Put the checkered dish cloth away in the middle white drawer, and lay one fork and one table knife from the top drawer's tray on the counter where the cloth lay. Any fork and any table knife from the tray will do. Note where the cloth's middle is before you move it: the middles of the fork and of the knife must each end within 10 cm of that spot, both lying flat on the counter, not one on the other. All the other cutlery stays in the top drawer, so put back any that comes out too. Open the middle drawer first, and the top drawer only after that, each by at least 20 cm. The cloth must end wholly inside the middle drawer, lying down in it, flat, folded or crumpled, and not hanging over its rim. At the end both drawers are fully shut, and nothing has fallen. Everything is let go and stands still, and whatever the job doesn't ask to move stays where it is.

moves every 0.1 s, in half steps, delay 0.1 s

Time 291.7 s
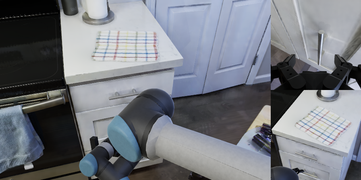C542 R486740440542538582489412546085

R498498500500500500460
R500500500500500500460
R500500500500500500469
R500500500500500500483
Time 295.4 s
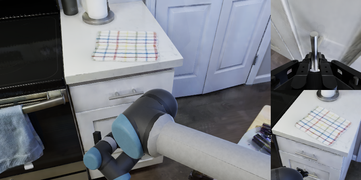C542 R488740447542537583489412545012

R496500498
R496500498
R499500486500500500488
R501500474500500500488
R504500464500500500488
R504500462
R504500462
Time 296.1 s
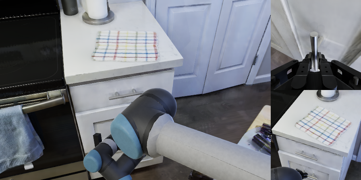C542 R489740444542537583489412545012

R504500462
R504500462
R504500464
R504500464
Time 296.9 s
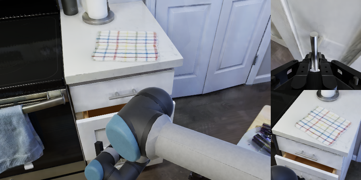C542 R492740433542537583489412545012

R504500460
R504500462
R504500466
R504500466
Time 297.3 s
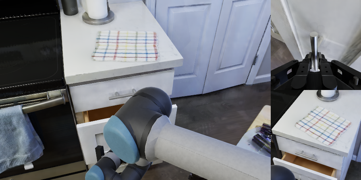C542 R493740427542537583489411545012

R504500464
R504500460
R504500460
R504500460
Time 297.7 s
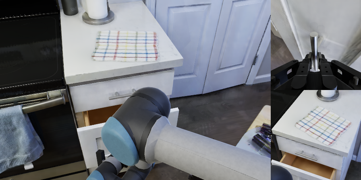C542 R495740421542537583489411545012

R504500460
R504500460
R502500464
R502500464
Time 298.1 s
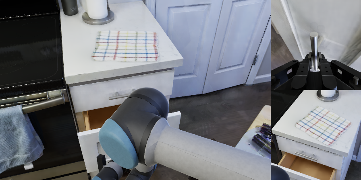C542 R496740416542537583489411545012

R502500464
R504500460
R504500460
R504500460
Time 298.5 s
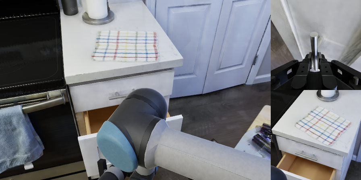C542 R497740410542537583489411545012

R502500460
R502500460
R502500464
R502500464
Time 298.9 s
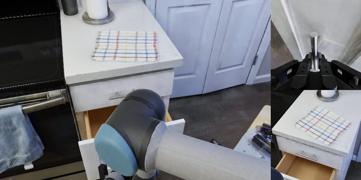C542 R499740405542537583489411545012

R502500462
R502500458
R502500458
R502500460
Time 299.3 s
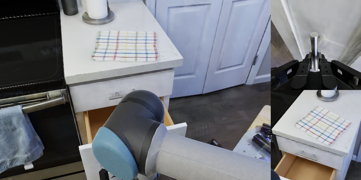C542 R500740399542537583489411545012

R502500460
R502500460
R502500462
R502500464
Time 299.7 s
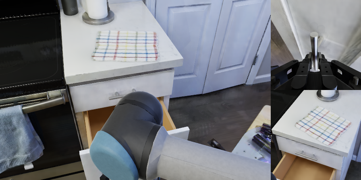C542 R501740394542537583489411545012

R502500462
R502500460
R502500458
R502500458
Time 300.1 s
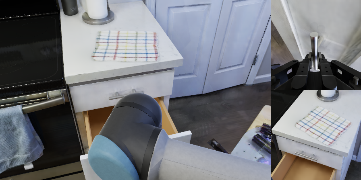C542 R503740388542537583489411545012

R502500458
R502500458
R502500464
R499500474500498502517
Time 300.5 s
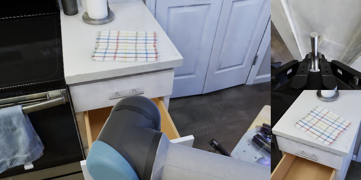C542 R504740383542537583489411545012

R496500485500498502517
R495500491498500502517
R495500491498500500507
R495498491
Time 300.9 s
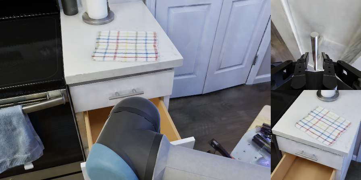C542 R504740381543537582489412545029

R495498493
R496498498
hold
hold
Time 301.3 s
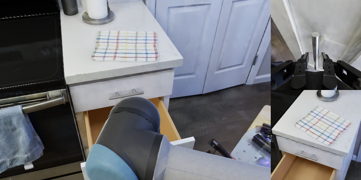C542 R504740380542537583489412545029

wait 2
R493494489
R488490479
R485486472
R490490479
R497446488490496501500
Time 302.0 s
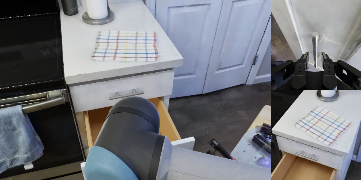C542 R502738377542537583489412545029

R503402492482492502500
R502362496474488501500
R502364500474490501500
R500366516472490501500
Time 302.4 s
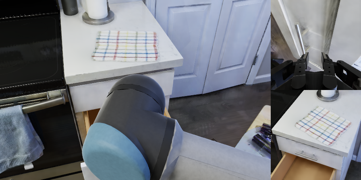C542 R502718375537548579486418556029

R501368528472492503500
R496376554469494509500
R493382570466500515500
R488396591464502516500
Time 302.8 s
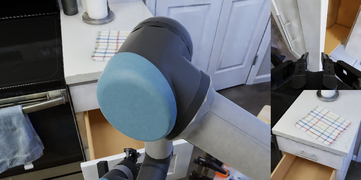C542 R501698380531562572486428568029

R487402599466504517500
R487410605466502515505
R487410605466504517505
R489412607466502517506
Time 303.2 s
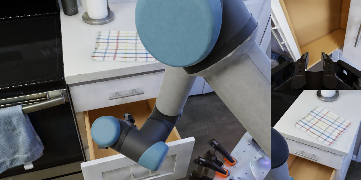C542 R498681396525579556493444583032

R489410607468504517500
R489410607468502515500
R487408607466504515500
R487410607466502517500
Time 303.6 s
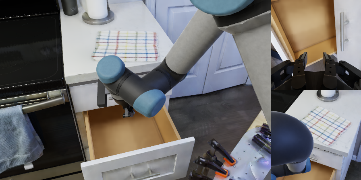C542 R495665414517591538499462593035

R487408607468504517500
R489410607468502517505
R488408609468504515505
R488408609466502517506
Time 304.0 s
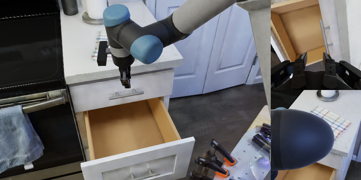C542 R492649432508598517503482598038

R489408607466504517500
R496442572479502512500
R502478534492502503500
R507504507
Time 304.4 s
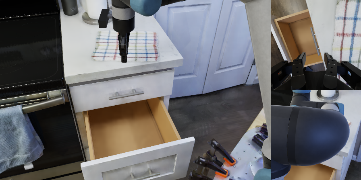C542 R489635446499600500504500600042

R507502507
R506504505
R504504504
R504504504
R504502504
R504502502
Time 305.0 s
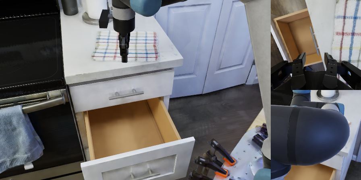C542 R489635447500600500505500600042

hold
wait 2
R497516532
R492546590
R492562614
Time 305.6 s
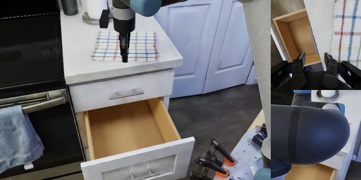C542 R489637450500600500505500600042

R498544576
R502514522
hold
hold
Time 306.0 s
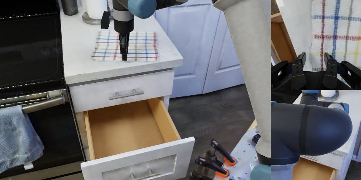C542 R489644462500600500505500600042

hold
R500500500
R498502500
R498504500
R498504500
R496506498
R496506498498498500500
R496506498
R496506498
R498508498
R498510498
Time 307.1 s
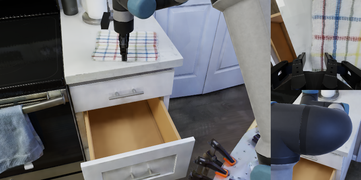C542 R488644462500600500504500600042

R498508498
R498506498
R498506498
R498508498
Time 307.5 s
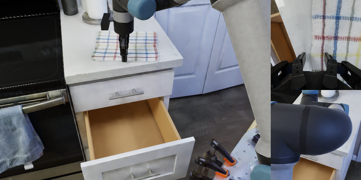C542 R489645462500600500504500600042

R498508500
R498506500
R498506498
R498504498
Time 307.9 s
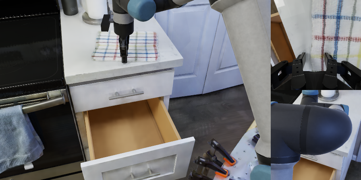C542 R489646462500600499504501600042

R498504498
R498504500
R498506500
R498506500
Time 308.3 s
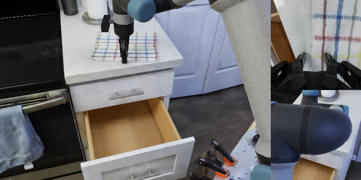C542 R489647462500600499504501600042

R500500500
R500500500
hold
hold
R500500500500500500460
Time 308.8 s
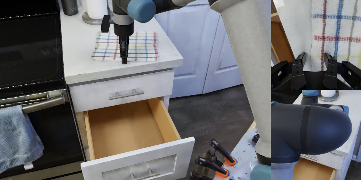C542 R488647462500600500504500600042

R500500500500500500460
R500500500500500500460
R500502496498500500475
R503500492498500500487
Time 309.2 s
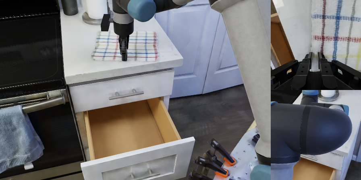C542 R488646463500600500504500600011

R501500494498500500491
R500498496500500500491
R500500498500500500491
hold
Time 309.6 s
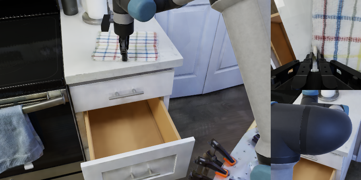C542 R488646462500600500504500600009

hold
hold
hold
R505466468500496500491
R511434437500490500491
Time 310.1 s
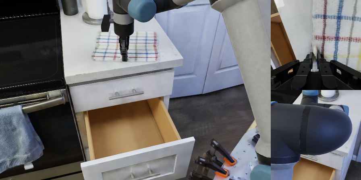C542 R489646462500600500504500600009

R513408411500486500491
R510406411500486500491
R510406411500488500491
R510406411500486500491
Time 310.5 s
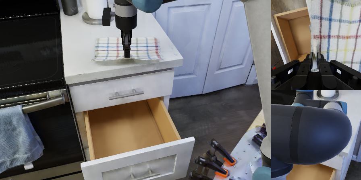C542 R491632448500600499497501600009

R510406411502486500491
R510406409502486500491
R510406409502486500491
R510406409500486500491
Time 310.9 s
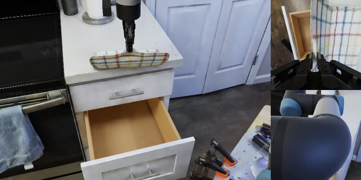C542 R494616432500600499490501599009

R510406411500486500491
R510406411500486500491
R510408409502486500491
R510408409502486500491
